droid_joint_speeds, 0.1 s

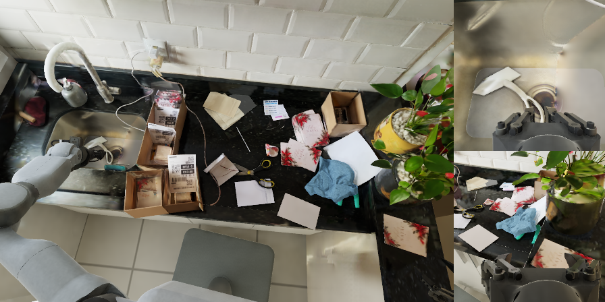R joints 54 -43 -66 94 36 -27 -80, 283 -577 400, 70 39 -60, 46 -89 -3, 89. L joints 150 22 -66 -57 -108 20 9, 486 671 96, 43 12 -89, 17 -98 -5, 19. Camera 173 0 1198, 38 9 -92, 22 -97 0

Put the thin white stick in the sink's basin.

[0.00, 0.00, 0.00, 0.00, 0.00, 0.00, 0.00, 0.00, -0.98, -0.79, -0.06, -1.02, 0.54, 0.35, -0.75, 0.77]
